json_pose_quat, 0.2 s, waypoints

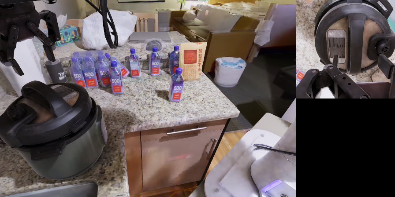R 481 431 361, 12 1 -99, -30 95 -3, 70. Camera 68 444 522, 61 -50 -62, -63 -78 0
{"arm": {"position": [0.481, 0.431, 0.361], "rotation": [0.061, -0.151, 0.987, -0.004], "gripper": 0.070}}

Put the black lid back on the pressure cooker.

{"arm": {"position": [0.483, 0.437, 0.361], "rotation": [0.051, -0.159, 0.986, 0.008]}}
